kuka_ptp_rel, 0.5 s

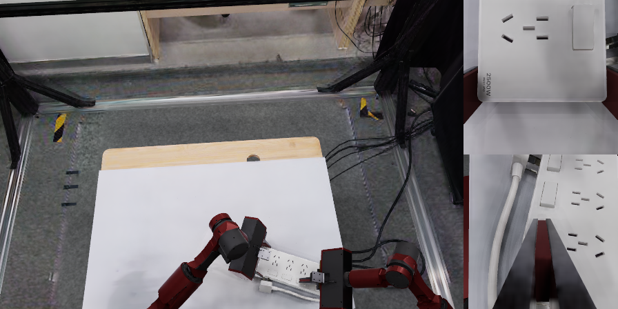R joints 107 -55 -114 -121 68 83 -34, 235 -190 45, 13 63 -76, 98 -21 0, 0. L joints -97 -119 144 -94 -10 106 50, 308 -74 24, -15 -40 -90, -93 37 -1, 85. Camera 70 26 1203, 46 -2 -89, -7 -100 -1

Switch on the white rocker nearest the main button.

R: PTP_REL {A1 0.65, A2 0.06, A3 0.86, A4 -1.12, A5 0.82, A6 1.55, A7 1.04}
L: PTP_REL {A1 0.08, A2 -0.13, A3 0.12, A4 0.00, A5 0.02, A6 -0.08, A7 0.00}
L: GRIP(78.1)
